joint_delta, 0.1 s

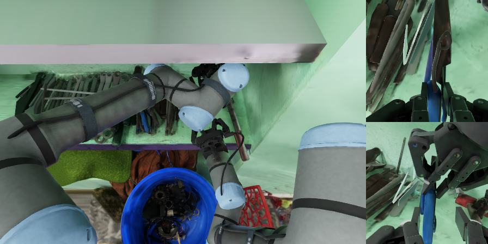R joints -20 -136 -122 56 34 -1, 523 -68 113, 96 20 -21, 26 -91 31, 47. L joints -129 -132 -69 -60 114 -60, 593 -45 112, 36 22 -91, 38 -92 -7, 22. Camera 148 2 756, 48 1 -87, 4 -100 0

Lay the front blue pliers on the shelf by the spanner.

R493491515499507495499 L500500499500501500478
